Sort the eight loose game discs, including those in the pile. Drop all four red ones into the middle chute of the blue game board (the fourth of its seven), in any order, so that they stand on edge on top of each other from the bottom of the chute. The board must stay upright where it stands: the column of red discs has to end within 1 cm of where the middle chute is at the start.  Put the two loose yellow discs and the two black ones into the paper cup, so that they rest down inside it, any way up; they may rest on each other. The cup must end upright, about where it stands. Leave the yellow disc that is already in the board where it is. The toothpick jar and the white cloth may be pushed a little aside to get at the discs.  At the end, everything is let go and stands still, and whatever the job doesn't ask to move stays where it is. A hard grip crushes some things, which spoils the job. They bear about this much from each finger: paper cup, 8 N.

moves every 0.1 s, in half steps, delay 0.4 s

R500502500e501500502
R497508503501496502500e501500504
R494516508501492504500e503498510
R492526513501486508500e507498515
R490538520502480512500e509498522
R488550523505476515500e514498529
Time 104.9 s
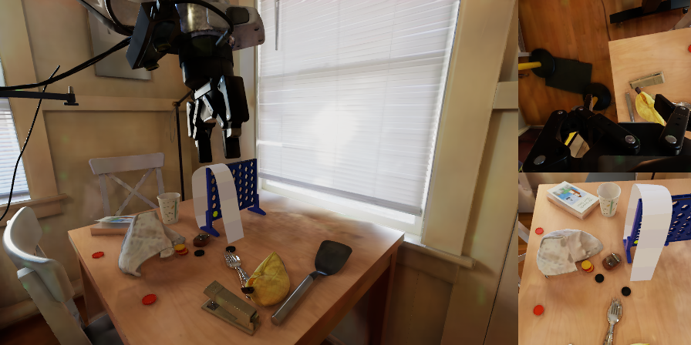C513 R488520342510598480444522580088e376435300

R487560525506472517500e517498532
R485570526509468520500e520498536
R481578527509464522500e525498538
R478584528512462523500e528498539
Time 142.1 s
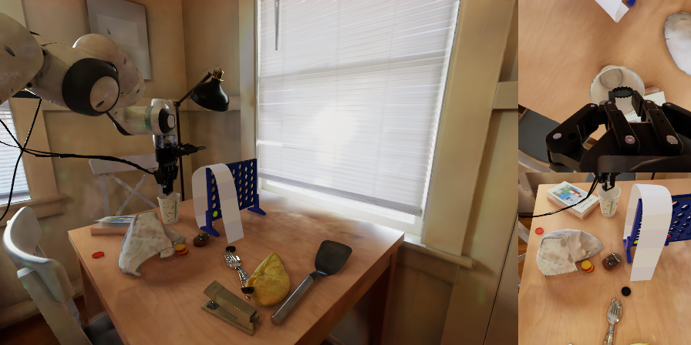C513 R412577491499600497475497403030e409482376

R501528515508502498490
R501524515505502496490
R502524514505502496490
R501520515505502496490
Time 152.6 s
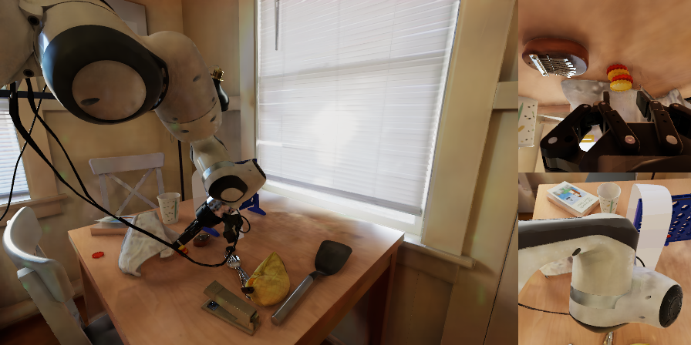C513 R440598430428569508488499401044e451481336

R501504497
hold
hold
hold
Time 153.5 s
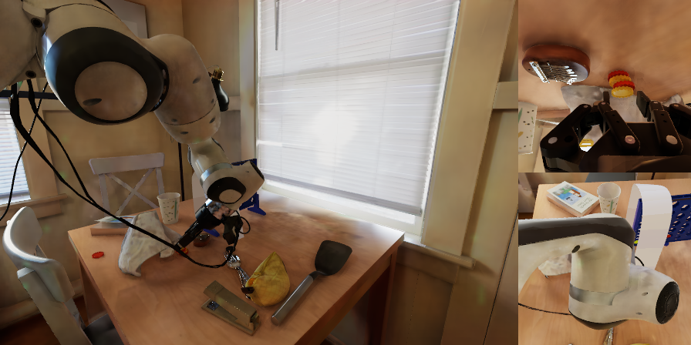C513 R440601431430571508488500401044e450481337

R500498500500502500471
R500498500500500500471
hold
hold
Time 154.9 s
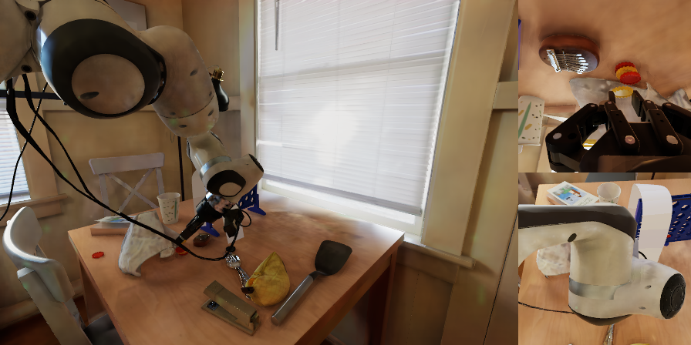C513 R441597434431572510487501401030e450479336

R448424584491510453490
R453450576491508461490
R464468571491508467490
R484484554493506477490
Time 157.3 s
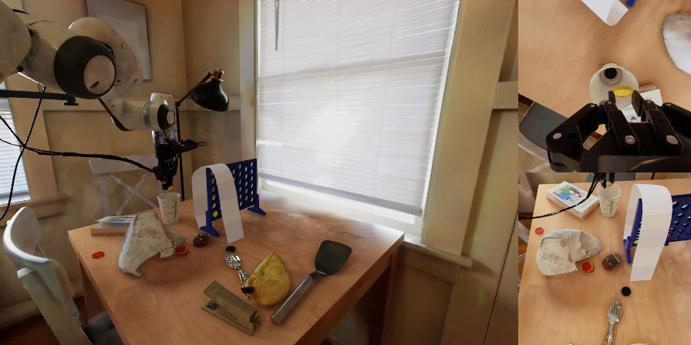C513 R413572490497600503476502403030e410475372

R504504505495502497490
R505504503495504497490
R507504502493504498490
R504504501493502498490
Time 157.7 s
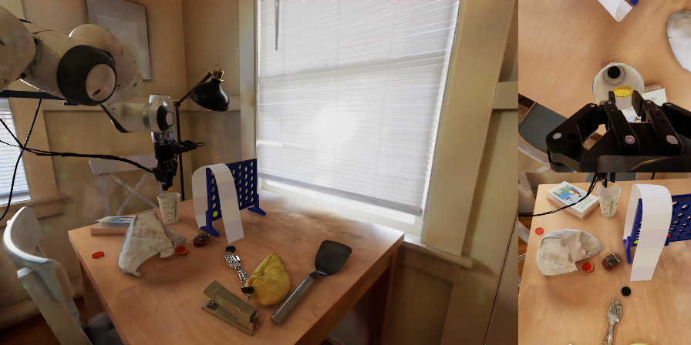C513 R412573492499600502476502403030e409477374

R503504503
R499502504
hold
hold
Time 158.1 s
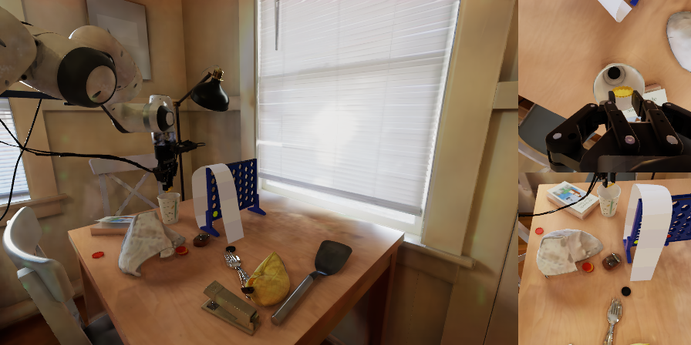C513 R412573492499600501475501403030e408478375

hold
hold
hold
hold
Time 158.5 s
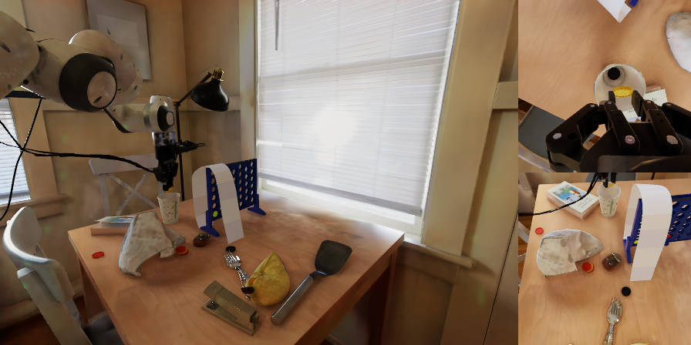C513 R412574493500600500475500403030e407480376

hold
R501518497
R501538496
R501554497
R499558498
R497554503
R496540508
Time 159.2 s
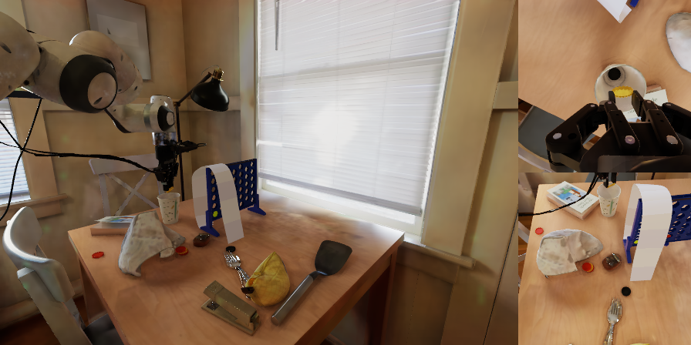C513 R413574493500600499475499403030e407480376

R496532508506500500490
R496524508506500500490
R496524508506500500490
R498524507
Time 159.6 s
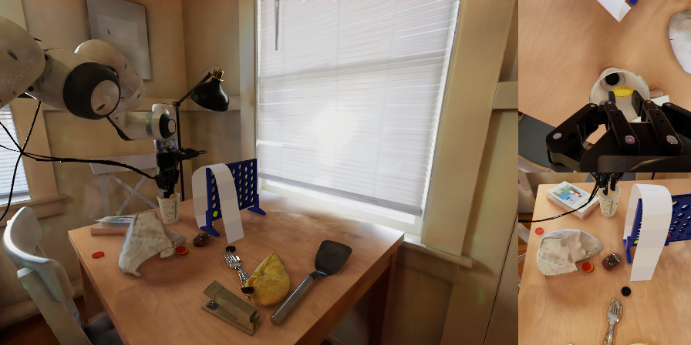C513 R413581492500600497475497403030e408483377

R497520505
R497520505
R496518506
R496514506
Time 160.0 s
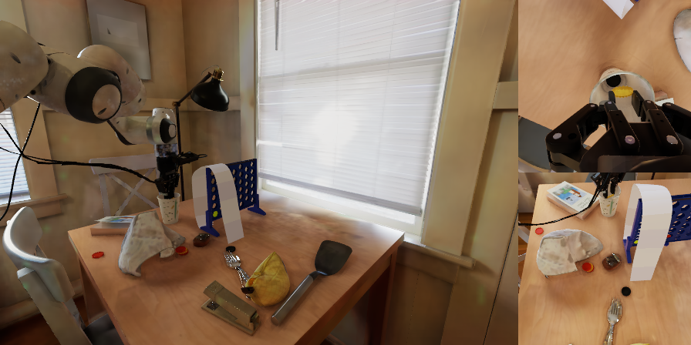C513 R413585492500600497475497403030e408485378

R496512506
R497508505
R497506505
R497506505
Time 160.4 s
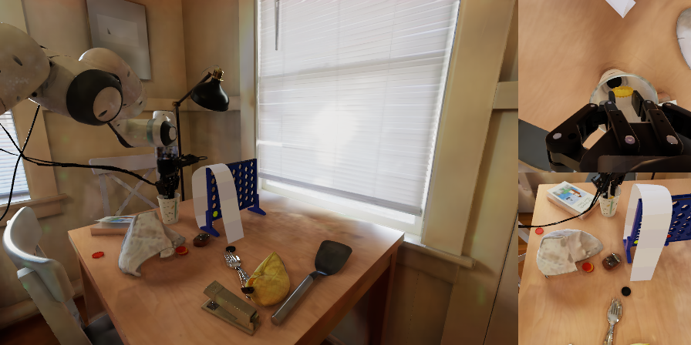C513 R413587492500600497475497403030e408486379

R497506505
R497504503
hold
hold
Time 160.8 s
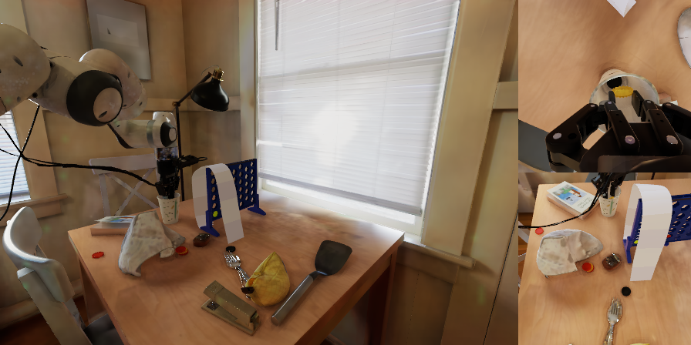C513 R413588492500600498475498403030e408486379

R501496497
R503496497
R503494497
R501494496
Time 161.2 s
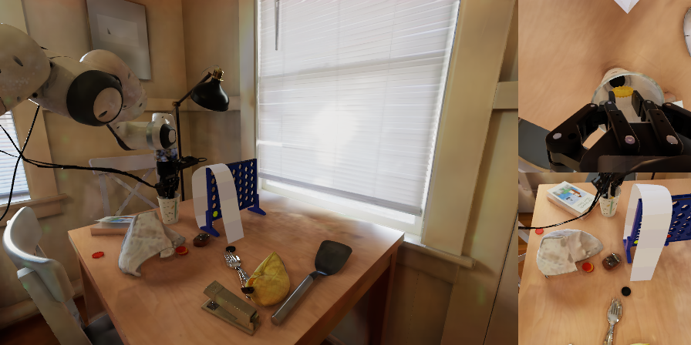C513 R412589493500600500475500403030e408486379

R501494496
R501496496
hold
hold
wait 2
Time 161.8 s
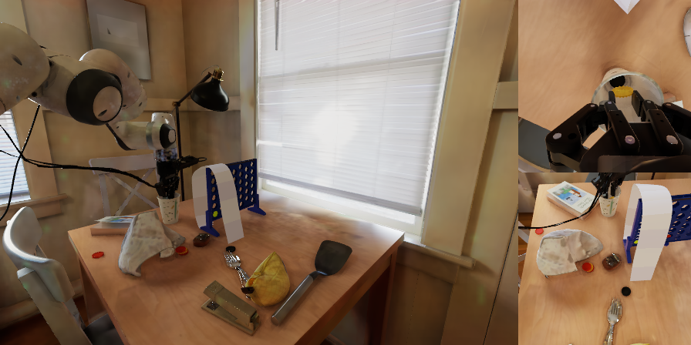C513 R412588493500600500475500403030e408486379

hold
hold
hold
hold
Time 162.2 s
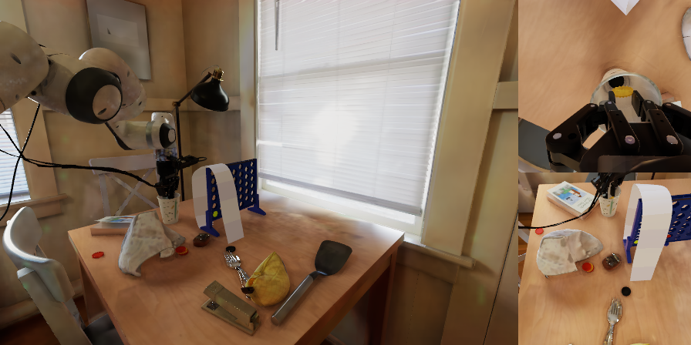C513 R413588493500600500475500403030e408486378

R498500501500500500514
R498500501500500500509
R498500501500500500509
hold
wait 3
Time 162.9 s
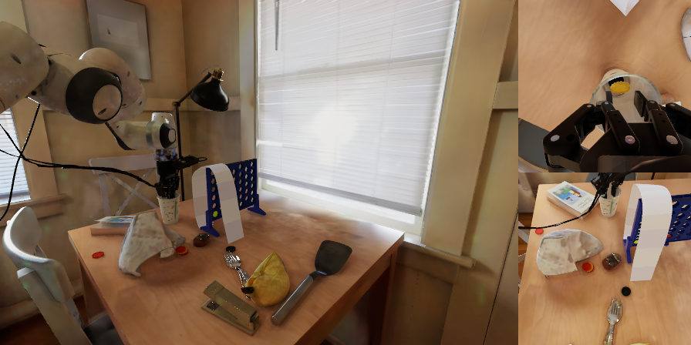C513 R413588492500600500475500403038e408486378

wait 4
R498458501
R498416501
R505374490501500504500
R512346471499500511500
R526372443500498519510
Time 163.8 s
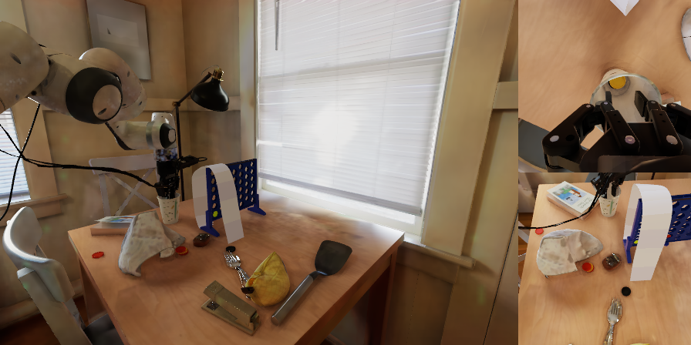C513 R413588493500600500475500403039e408485378

R536410417500496525510
R543448400501494529506
R533476414500494525500
R530492417504492524500
